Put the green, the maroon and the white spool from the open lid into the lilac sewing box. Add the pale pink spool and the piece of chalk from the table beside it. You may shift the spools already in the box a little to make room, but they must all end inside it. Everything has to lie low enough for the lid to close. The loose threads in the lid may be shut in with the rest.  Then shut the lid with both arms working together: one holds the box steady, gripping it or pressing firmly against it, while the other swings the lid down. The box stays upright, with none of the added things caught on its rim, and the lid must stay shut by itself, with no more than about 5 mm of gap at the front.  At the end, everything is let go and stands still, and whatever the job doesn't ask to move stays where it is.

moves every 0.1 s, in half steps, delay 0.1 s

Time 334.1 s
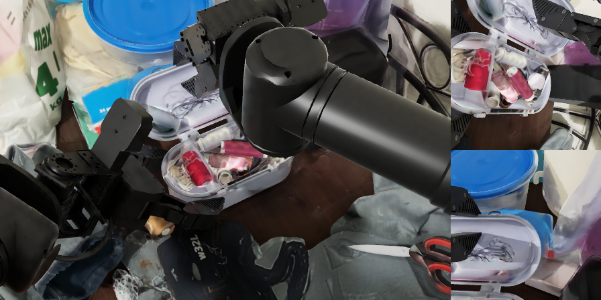C553 R492668413469578554538562431023e570613319 L498688379559564550565500424087e442607275

R510516486
R505518489 L496502501
R509506482498504499500 L496502501
R513492477500506500500 L496500501
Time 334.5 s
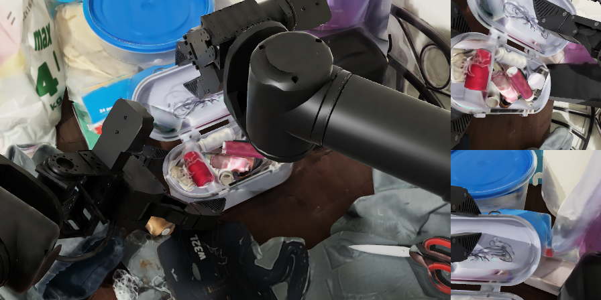C553 R493667412469577556537563432024e573613320 L499688379559564549564500423087e442607275

R515486469500506500500 L496500501
R516484465500508500500 L496500501
R520484460502508501500 L496500501
R521484456504508501500
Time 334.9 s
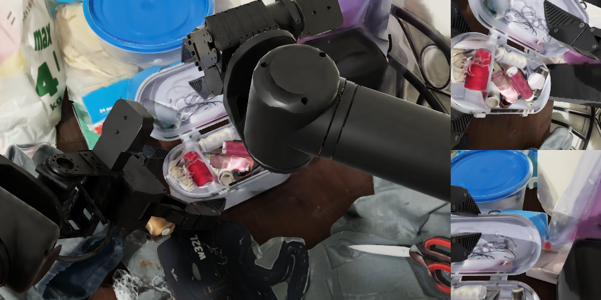C553 R496661407472576559533565432024e578615320 L499688379559564550564500424087e442607275

R525486449504510501500
R526490445504510501500
R529500442504510501500
R529506442504510501500
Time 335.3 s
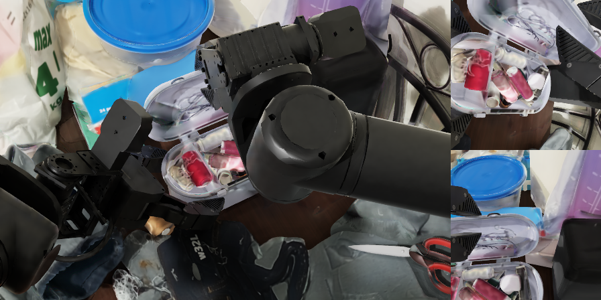C553 R501656398475573564526569432024e583618320 L498688379559564550565500424087e442607275

R527516441504510501500
R527522441504510501500
R527530443502508501500
R526536445502508501500
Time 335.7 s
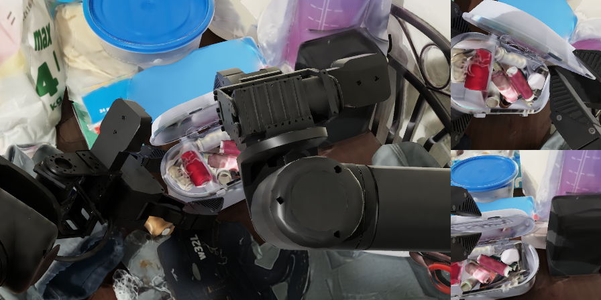C553 R507657388479569569520572433024e586622319 L498688379558564550565500424087e442607275

R526546447504510501500
R523552450504508499500
R519558457502508499500e498550464
R517558463501508498500e495560453 L504500499
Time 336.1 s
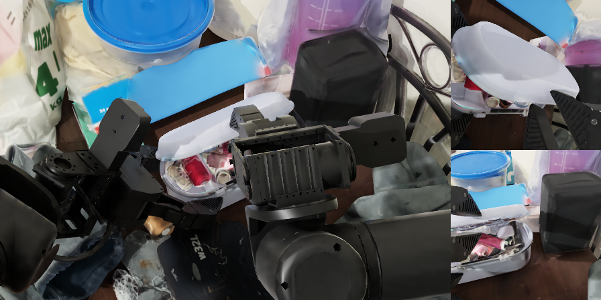C553 R511663379483566574514576436024e587626316 L498688379558564550565500424087e442607275

R513558470500508500500 L504500499
R509550478500506500500 L507500498
R506540485500506500500 L507500496
R505536489502506501500e493544452 L507500496
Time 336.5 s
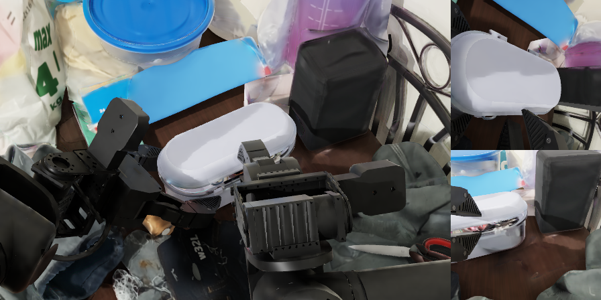C553 R514673374487565575511576436023e586635309 L497688380558564551565501424087e442607275

R502522494e497536460 L507500496
R504518493 L509500496
R502506499 L509500496
R501504498 L509500498
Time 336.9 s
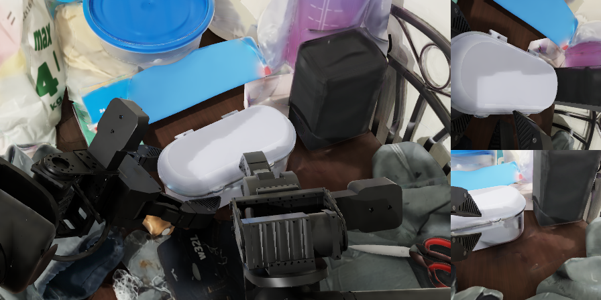C553 R514676374488564576509577437023e586639304 L497688379558564550565501424087e442607275

L509500498
L507500498
L507500498
L507500498
R505496491500500500505 L507500498
R509490482500500500505 L507500498
R509470492 L500500500500500500514
R505452504e506512487 L491500502500498500506
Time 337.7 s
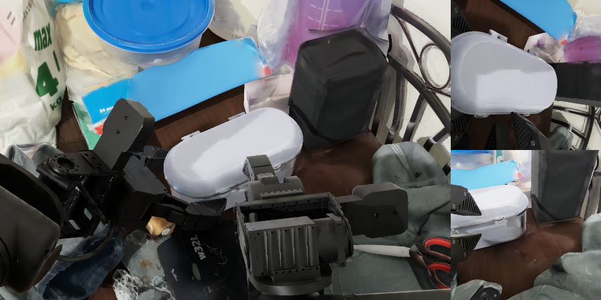C553 R516674371489565575510576436027e586640303 L499688379559564549564500423088e442607275

R502450513508500502521e503522474 L491500504500498500519
R505474506505502504521 L491500502500498500515
R501478504508500502536 L496500501500498500512
R498474506510500503526e498518477 L498500501500500500506
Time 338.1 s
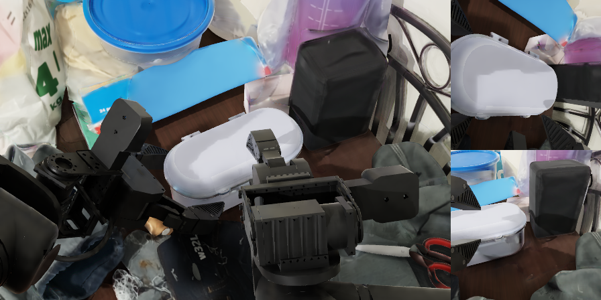C553 R516666373488561579509580440051e587642301 L498688379559564550565500424106e441607274

R500474508510500501537e499524468 L485484487
R499482502506500502526 L474468476
R499478504508500502537 L465456471
R498474506510500503526e498516477 L469452470
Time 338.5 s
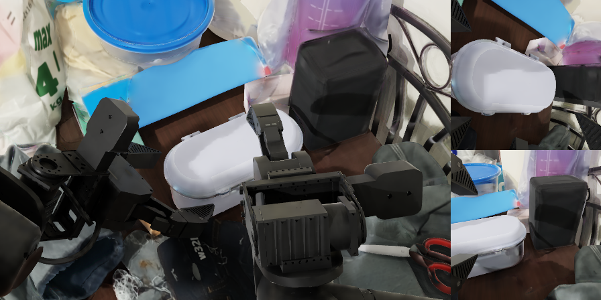C553 R516662375488556582509583445086e587644298 L495684376559564550565500424108e437604271

R499484502506500502517e498518472 L467434472
R501502496499500502507 L465418471
L469420477
L476436481e469476464
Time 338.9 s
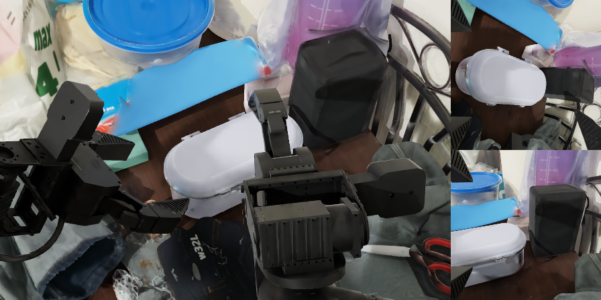C553 R516659376487552584508585448108e587646295 L487671370559564550565500424108e428595264

L489466488e483494479
Re496506491 L498486499
Re496506491 L503502497
L501504498
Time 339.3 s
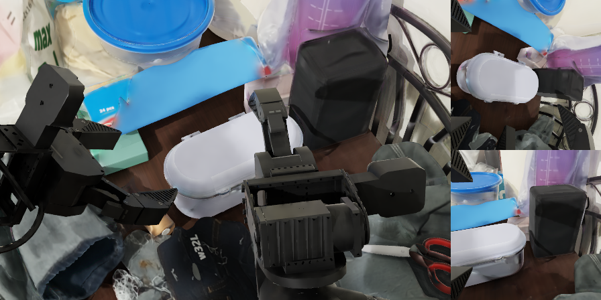C553 R516659376487552584508585448108e587646294 L485664369559564550565500424108e424593261

hold
hold
hold
hold
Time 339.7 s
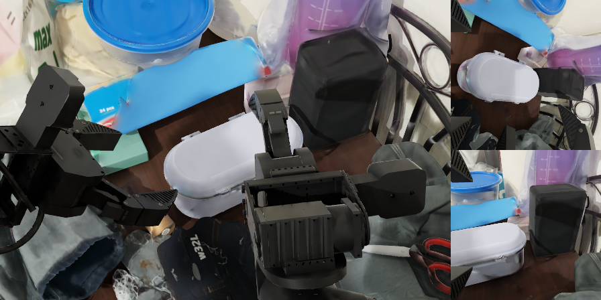C553 R516659375487552584508585448108e587647294 L485664368559564550565500424108e424593261

hold
hold
hold
hold
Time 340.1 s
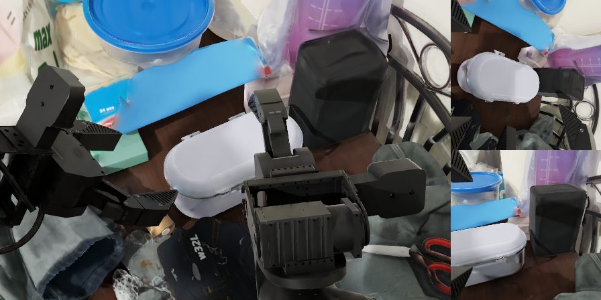C553 R516659375487552584508585448108e586647293 L485665368559564550565500424108e424593261

hold
hold
hold
hold
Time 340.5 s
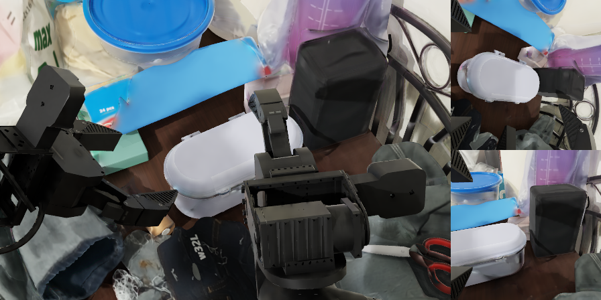C553 R516659375487552584508585448108e586647293 L485665368559564550565500424108e424593261

done
